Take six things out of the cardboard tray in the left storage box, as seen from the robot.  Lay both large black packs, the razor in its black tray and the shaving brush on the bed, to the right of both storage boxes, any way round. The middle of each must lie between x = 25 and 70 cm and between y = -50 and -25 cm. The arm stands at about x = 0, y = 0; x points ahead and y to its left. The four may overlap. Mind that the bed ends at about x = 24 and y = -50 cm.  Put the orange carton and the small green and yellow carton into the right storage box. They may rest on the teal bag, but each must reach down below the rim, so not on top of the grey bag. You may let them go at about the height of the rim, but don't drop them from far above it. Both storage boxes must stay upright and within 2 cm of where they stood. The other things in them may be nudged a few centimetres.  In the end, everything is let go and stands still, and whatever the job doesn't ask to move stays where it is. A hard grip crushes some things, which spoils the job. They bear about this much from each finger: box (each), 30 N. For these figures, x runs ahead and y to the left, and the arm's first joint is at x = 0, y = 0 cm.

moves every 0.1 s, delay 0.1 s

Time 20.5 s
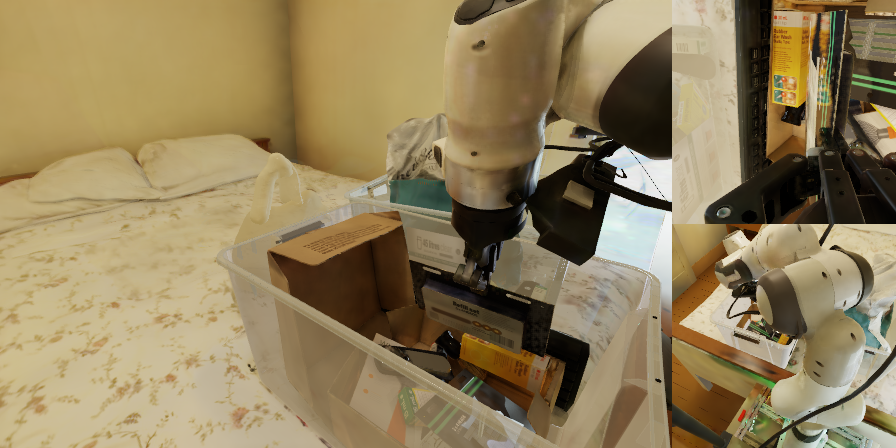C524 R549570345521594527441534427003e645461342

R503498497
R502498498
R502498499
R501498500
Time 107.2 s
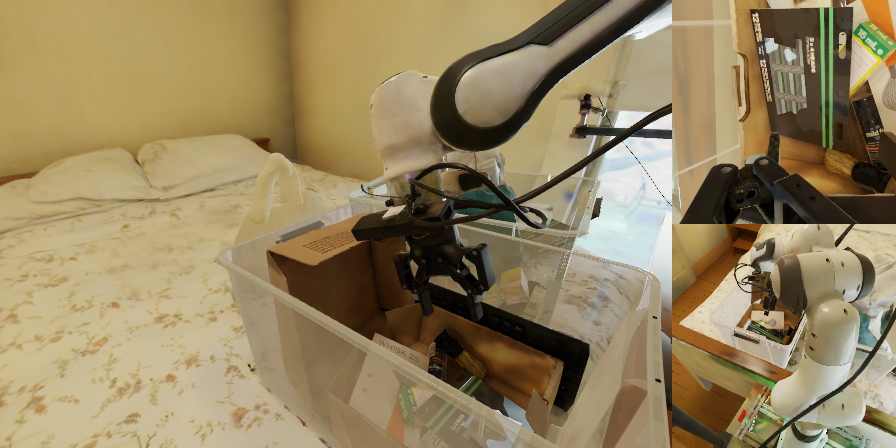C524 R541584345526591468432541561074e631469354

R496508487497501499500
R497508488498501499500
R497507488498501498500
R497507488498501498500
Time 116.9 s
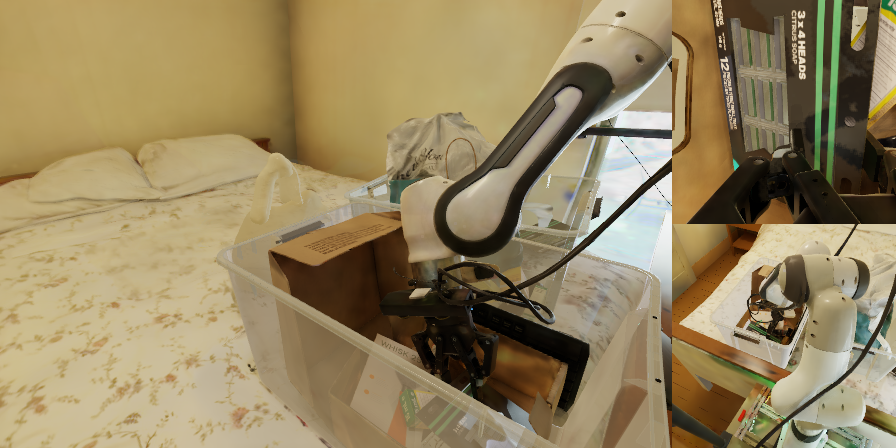C524 R548618340516587452427543554039e622477361

R510479497498498497466
R512473496499498497473
R513469495499499498476
R517462493500499499479
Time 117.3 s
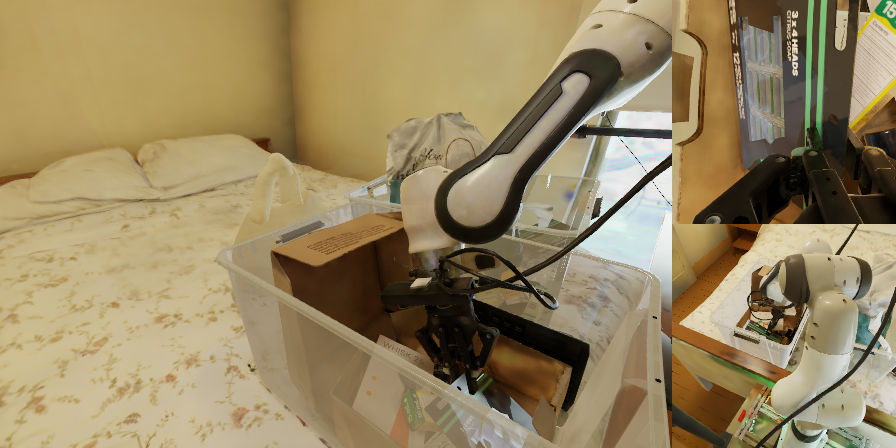C524 R548613340517586452427544552020e624474360

R521455491501500499482
R525445490501500500485
R528436490502501500488
R523435496505501501491
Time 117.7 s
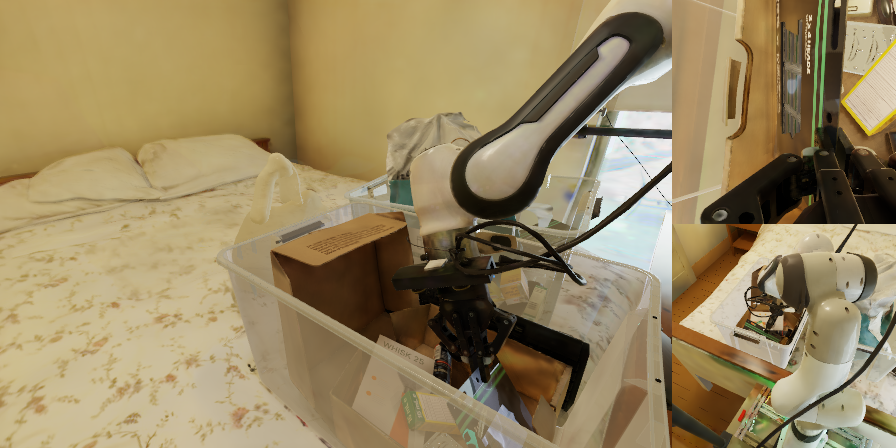C524 R553603337517586451426544551007e632469355

R517436502508502501495
R513439506510502501500
R513443507512502500500
R513460506510501499500
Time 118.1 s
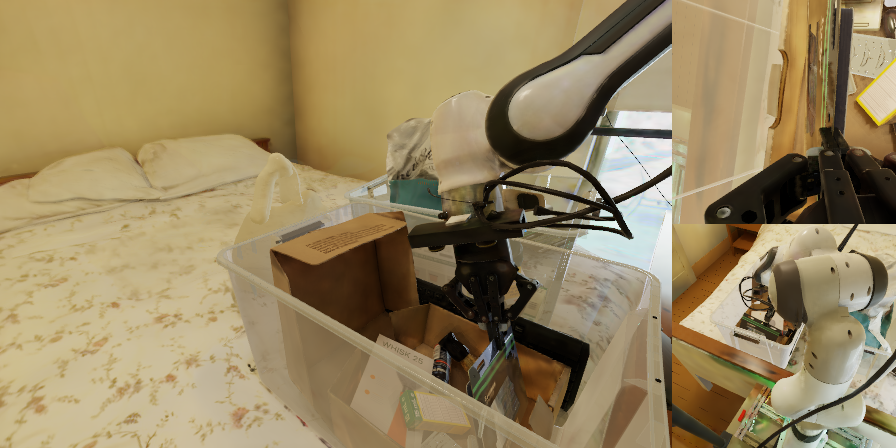C524 R554586336513589456425538554003e644462348

R514476505507501497497
R514489504505500496497
R512496504503500495497
R510497504503500496497
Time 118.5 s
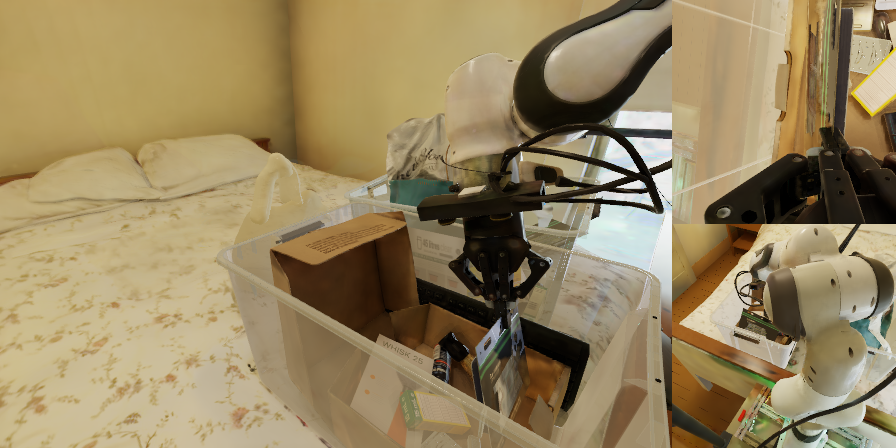C524 R555579337511591460424534556003e651459344

R509496504503500496497
R507495503502500497497
R504495502
R502495501
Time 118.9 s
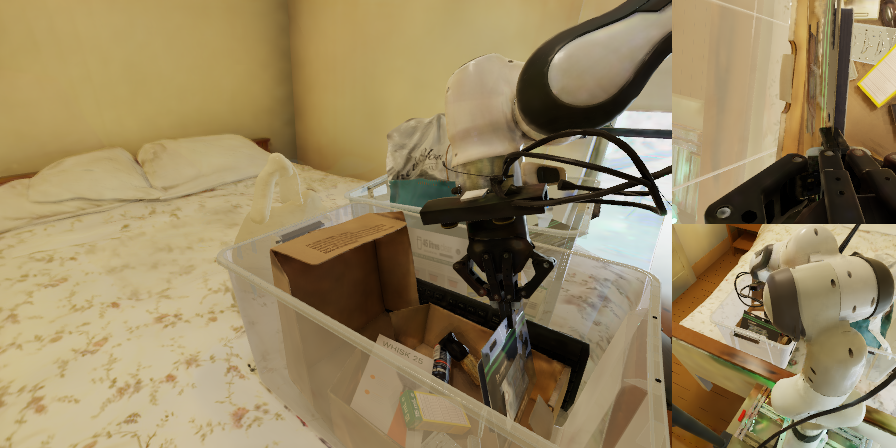C524 R557579337514591462426535557003e651459344

R500496501
R499498500
hold
hold
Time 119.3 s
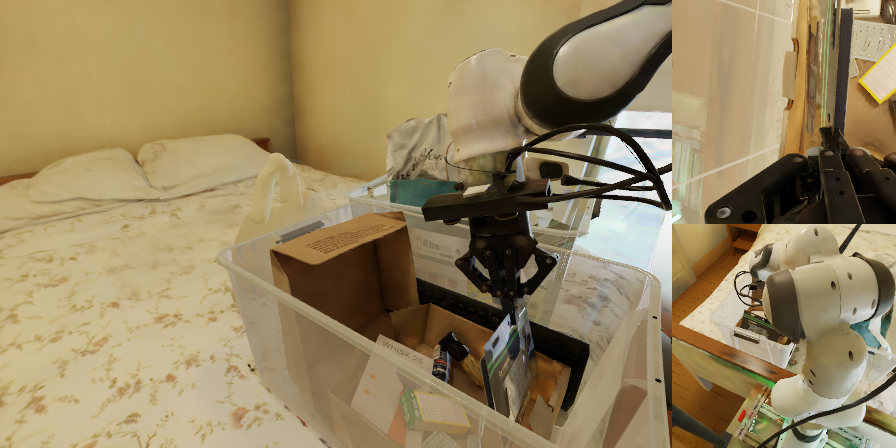C524 R558578338514592463426535557003e652459343

hold
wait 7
R495476504501499502497
R492452508502499504497
R493430512504498505497
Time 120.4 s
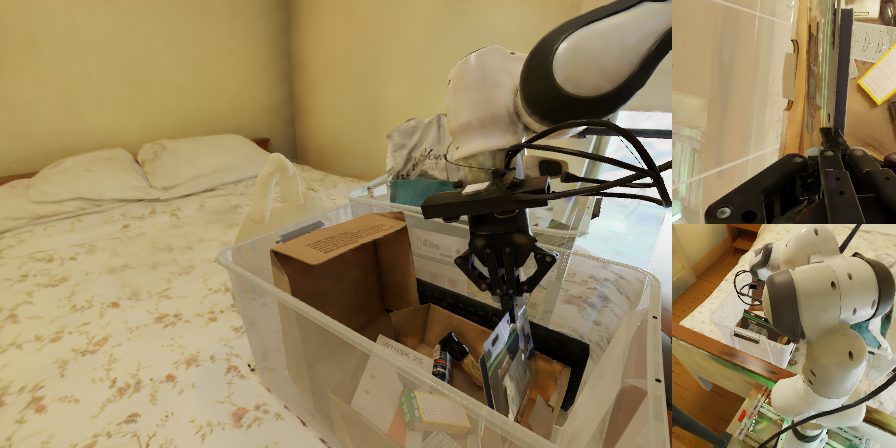C524 R557576338514592462425535557003e653459343

R498417515505497505497
R505414517505497504497
R509416519505497503497
R512421524504497502497
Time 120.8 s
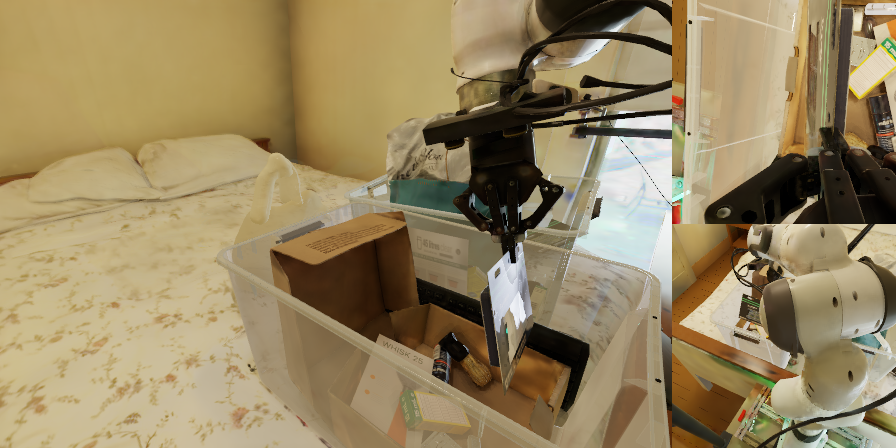C524 R555552342511593466422530555003e660457340

R514425527504497501497
R515430532504497501497
R515432535504497501497
R517436540504496500497
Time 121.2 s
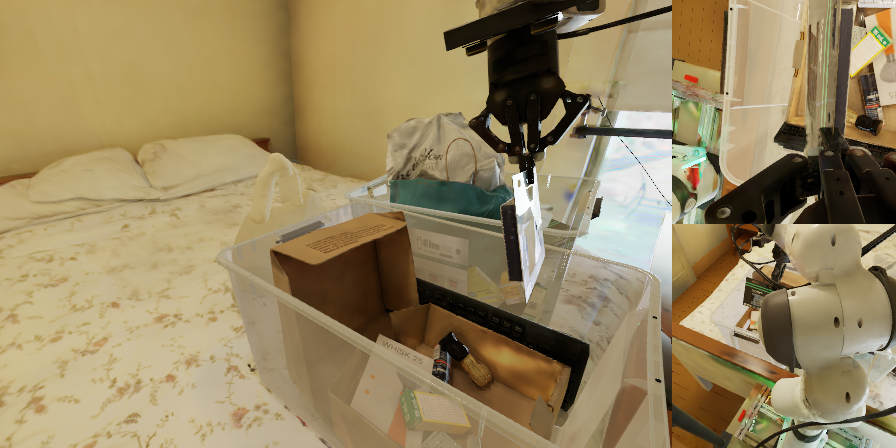C524 R560529350511595470421526555003e667457337

R519439545504495500497
R521446550504495499497
R522451554504495499497
R519461551503495498497
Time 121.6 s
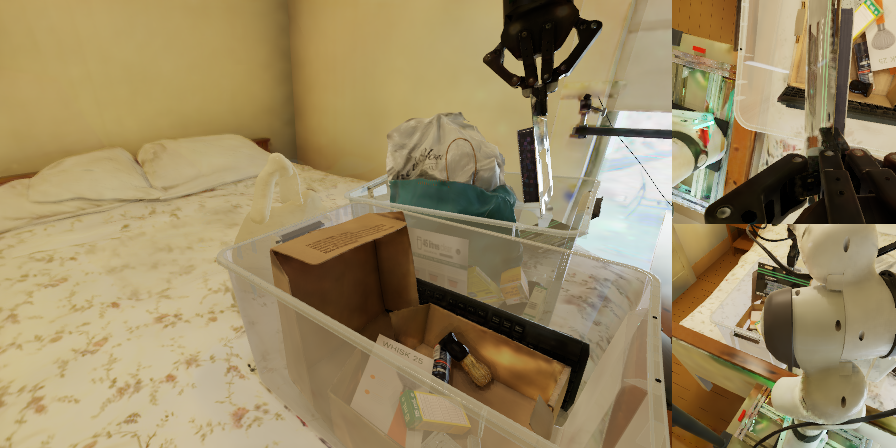C524 R567510363513596475420525554003e668457338

R516470547503495498497
R512477543502495498497
R505485531501495499497
R506487531501496499497
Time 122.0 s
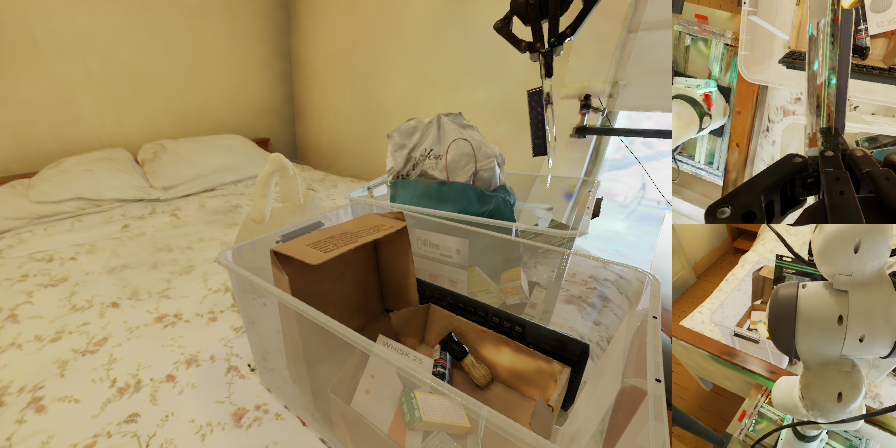C524 R575501377515597479420524554003e667457340

R508488535502496499497
R512486540502496498497
R509488533501496499497
R509490535501496499497
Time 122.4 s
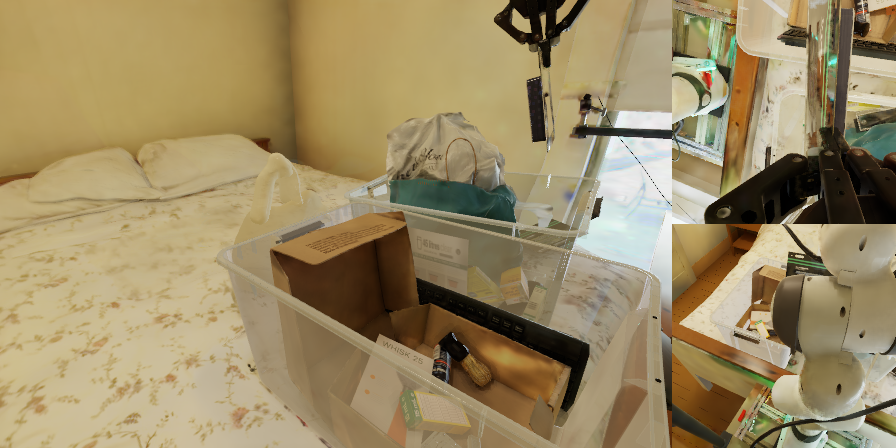C524 R579497387518597482420525554003e665457343

R510493537501496499497
R513494542502496498497
R509495535501496499497
R509496536501496499497
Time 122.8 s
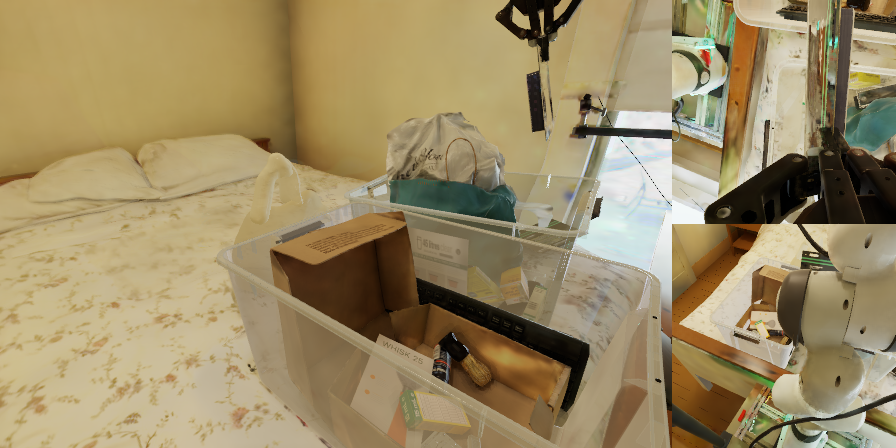C524 R584495398520597484420525554003e663457346

R510496538501496499497
R513496542502496498497
R510497536501496499497
R510499537501496499497
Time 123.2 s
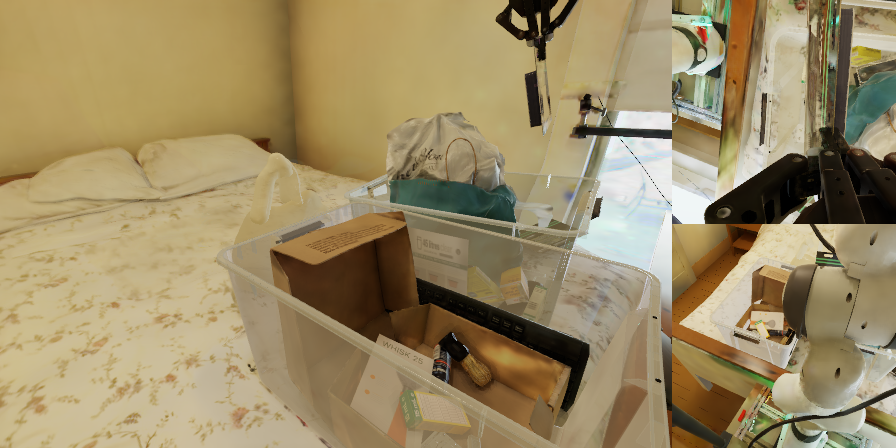C524 R589494409522597487421526555003e662457349

R510500539501496499497
R513501543502496499497
R509501536501496499497
R509502538501496499497
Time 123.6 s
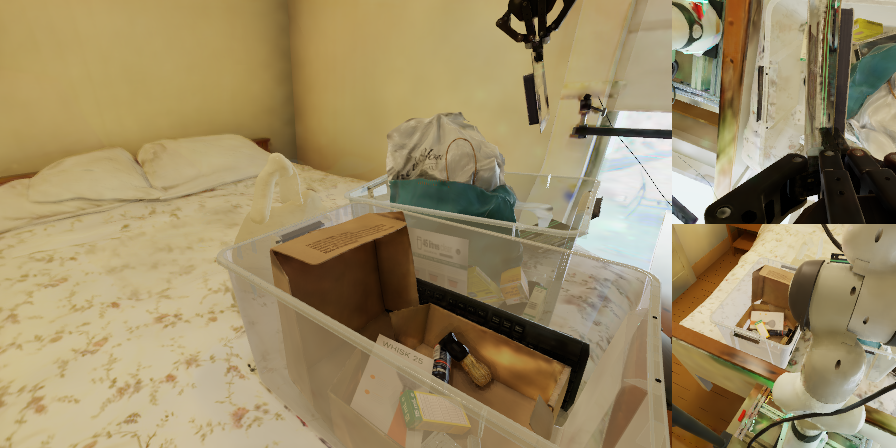C524 R595495420524596488421527555003e660458352

R509503541502496499497
R511504545502496499497
R508503539502496500497
R508504541502496501497
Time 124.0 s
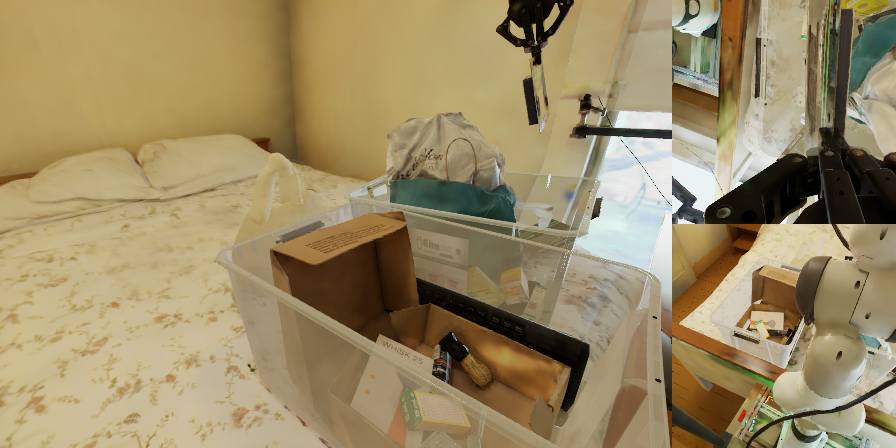C524 R600496430527596490422528556003e658459355

R508505545503496501497
R509506550504496501497
R506506544503496501497
R506507545503496500497
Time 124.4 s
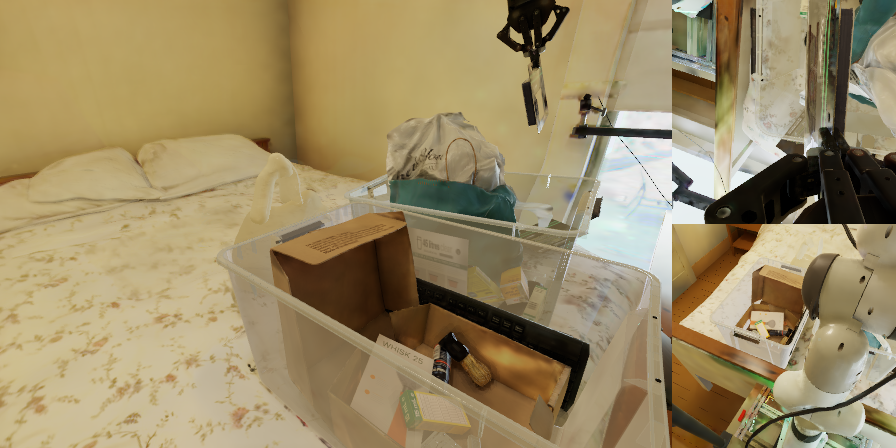C524 R606497441529595491423529557003e656460359

R507508547504495500497
R509508551504495500497
R507507544504496501497
R508507545504496501497
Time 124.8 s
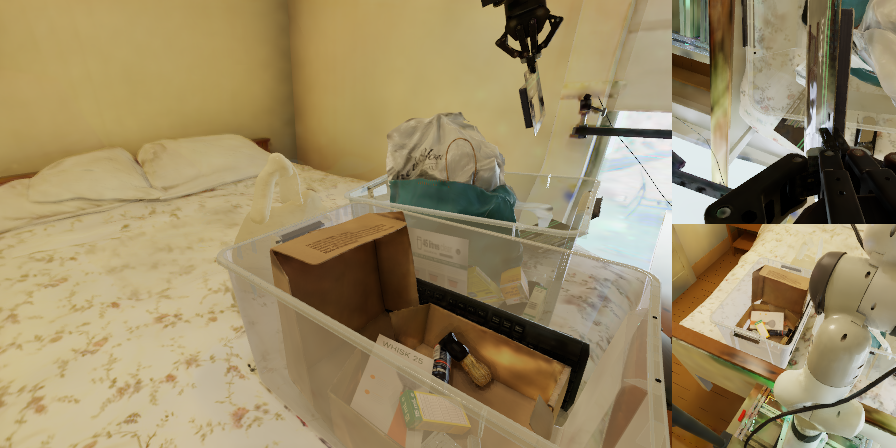C524 R610499452531595493424529558003e654462364

R509508548504496500497
R511508551504496500497
R508508545504496500497
R509510547504496500497
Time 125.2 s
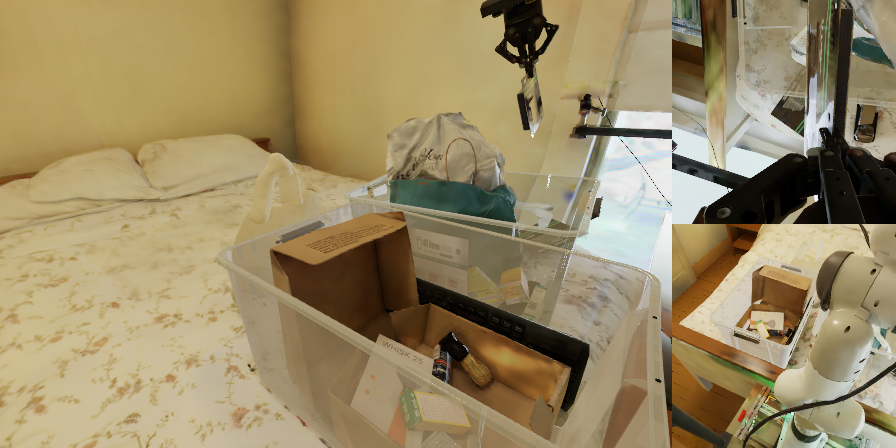C524 R616502462533594495425529559003e652464369

R511511548504496500497
R513512551504496499497
R511510545504496500497
R512511545504496499497
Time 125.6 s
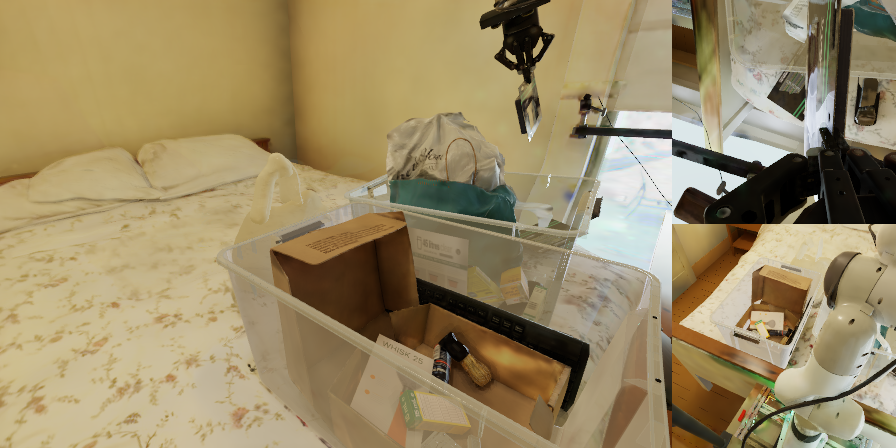C524 R621505473535594497426529561003e651466374

R513513546504497499497
R516514549504497499497
R513512544504497499497
R515515544504497498497
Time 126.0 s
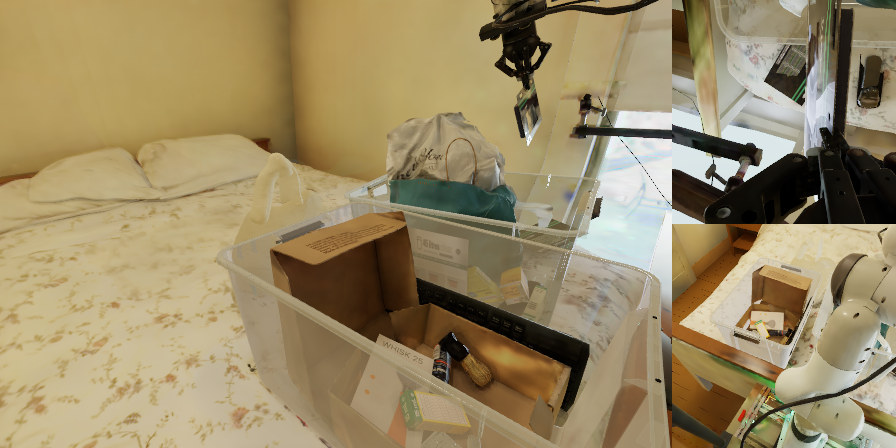C524 R626509483537593499428530563003e649470379

R516517544504497498497
R519520546504498498497
R516517541503497498497
R519520539503498497497
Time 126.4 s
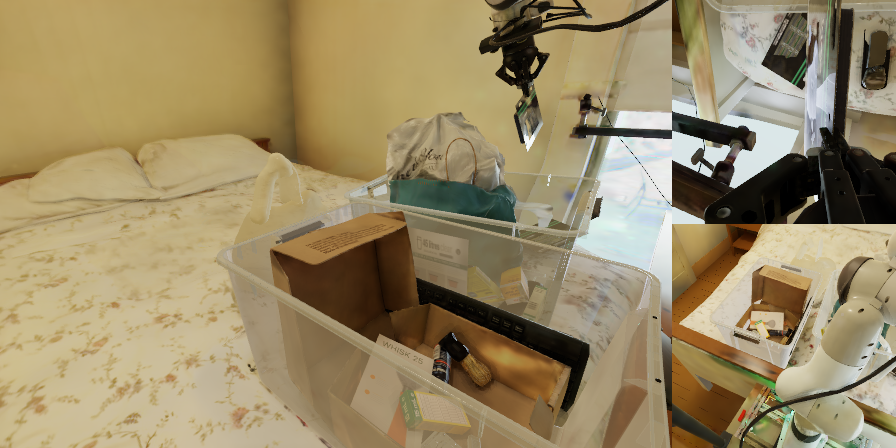C524 R633514492540592500431531565003e648473384

R520524537503499497497
R523528537504500496497
R520524532503499497497
R521528524503501497497
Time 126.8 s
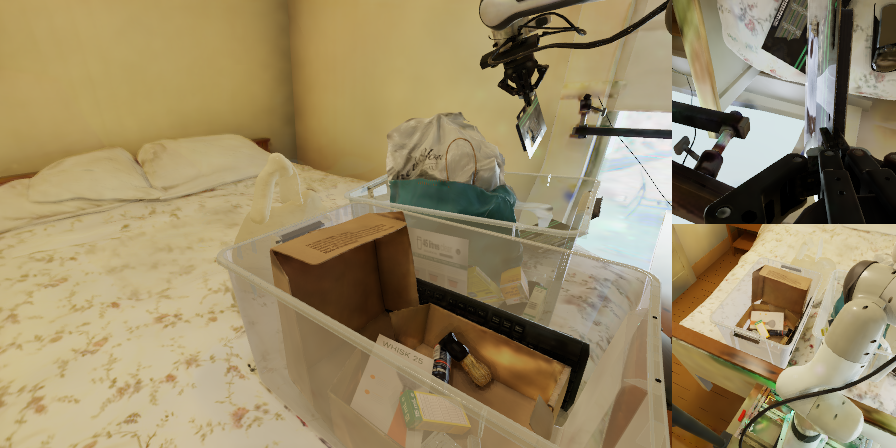C524 R640521500545590500434533568003e648476389

R523532517503502496497
R526536513503504495497
R521533509503503496497
R521535502503503496497
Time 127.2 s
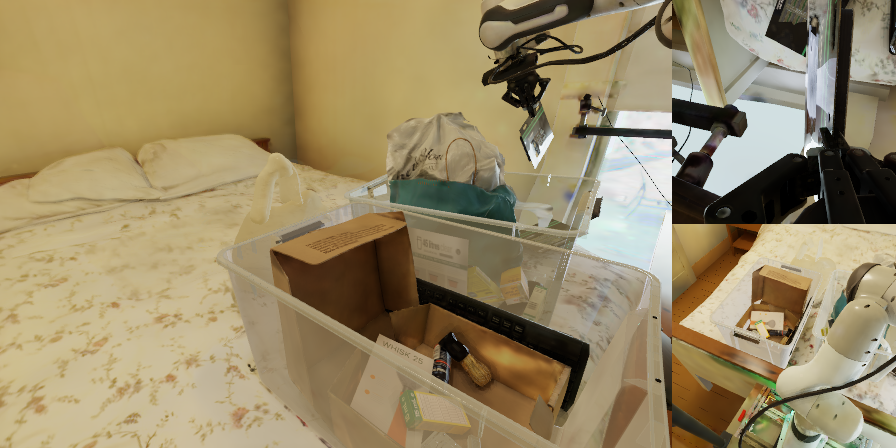C524 R647530503550587498440536571003e648478391

R521537496503504496497
R522540490503504495497
R517531490502502497497
R515531485502503498497
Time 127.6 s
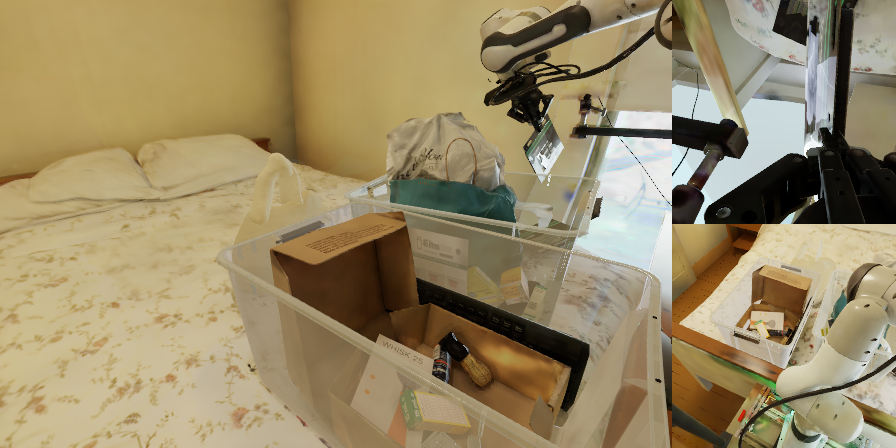C524 R654540503555583496448539576003e648478391

R515531482503504498497
R514531482503503498497
R515536480503503498497
R515540479502504498497
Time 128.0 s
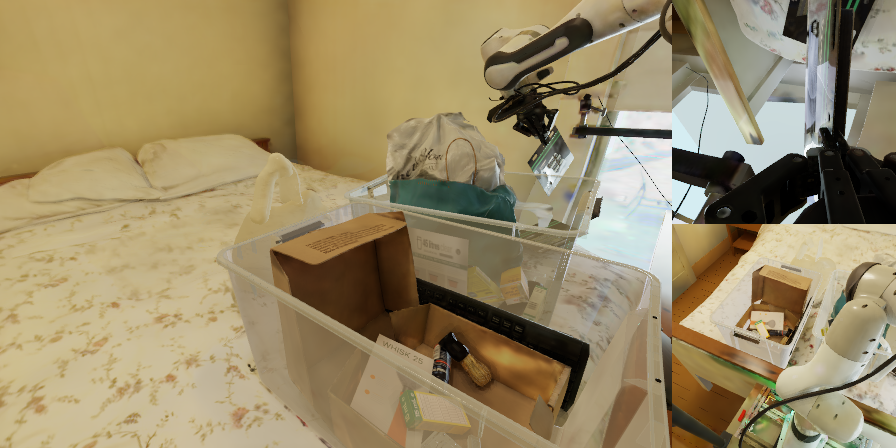C524 R659549499559580492456540580003e648477390

R511533482502503499497
R511535483501503500497
R511537484500504501497
R508529488
